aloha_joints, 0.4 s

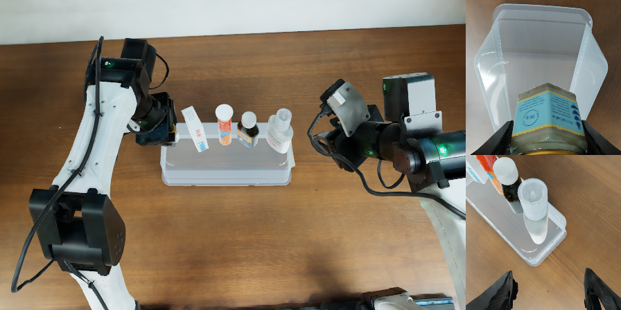R joints 6 76 79 -60 -21 -28, 323 -150 269, 47 42 -78, 66 -75 0, 47. L joints -10 116 106 -77 14 -99, 390 154 154, 1 -25 -97, 100 2 1, 40. Camera 42 34 909, 36 -2 -93, -5 -100 0
[-0.166, 2.016, 1.853, -1.350, 0.245, -1.720, 0.38, 0.107, 1.319, 1.373, -1.046, -0.373, -0.481, 0.45]

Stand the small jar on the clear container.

[-0.168, 2.025, 1.853, -1.348, 0.257, -1.729, 0.32, 0.107, 1.319, 1.373, -1.046, -0.373, -0.481, 0.45]
